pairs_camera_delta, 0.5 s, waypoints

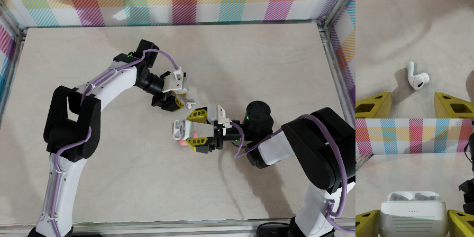R 34 32 764, -100 -1 9, 5 -90 43, 60. L 11 -61 894, 76 36 54, -12 90 -42, 39. Camera 812, -1 -42 -91

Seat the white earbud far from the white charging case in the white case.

R: position x=+0 y=+0 z=+0 grip=-41 | L: position x=+16 y=+10 z=+8 rotation rx=-0.4 ry=+0.6 rz=+1.2 grip=+1
